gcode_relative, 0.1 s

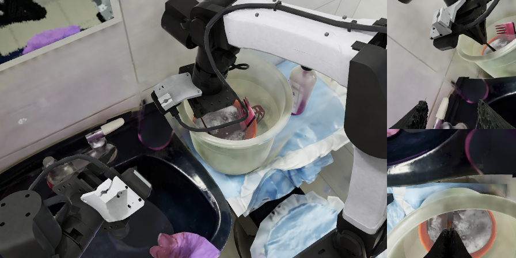R 346 -112 223, 1 16 -99, 100 -7 0, 4. L 286 72 310, 57 -78 -27, -72 -32 -61, 44. Camera 26 97 825, 42 -26 -87, -52 -85 0

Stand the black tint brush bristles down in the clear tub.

T1 G91 G1 X-0.6 Y0.4 Z0.1 A0.0 B0.0 C0.0 S0.0
T2 G91 G1 X0.0 Y0.0 Z0.0 A0.0 B0.0 C0.0 S44.0
